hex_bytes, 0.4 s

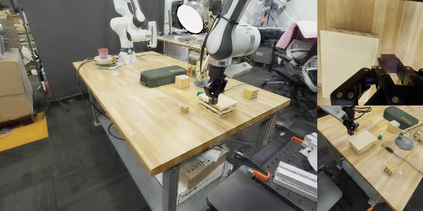R 244 371 706, 0 100 1, -80 1 -60, 25. Camera 460, -1 49 87, 100 1 0

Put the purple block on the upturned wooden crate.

8985F37FD8117FA8F8FFF
